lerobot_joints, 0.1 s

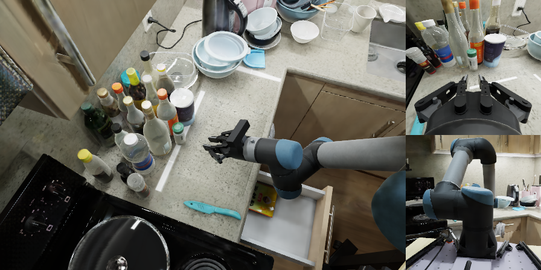R joints -184 -37 100 -206 -68 -9, 777 165 108, 77 31 -56, 31 -95 -9, 28. Camera 495 427 901, 36 -29 -88, -64 -76 -1
{"j1.pos": -184.5, "j2.pos": -36.9, "j3.pos": 99.8, "j4.pos": -206.2, "j5.pos": -68.3, "j6.pos": -8.8, "grip.pos": 33}

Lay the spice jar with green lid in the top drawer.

{"j1.pos": -183.9, "j2.pos": -32.4, "j3.pos": 89.9, "j4.pos": -203.6, "j5.pos": -65.7, "j6.pos": -14.9, "grip.pos": 33}
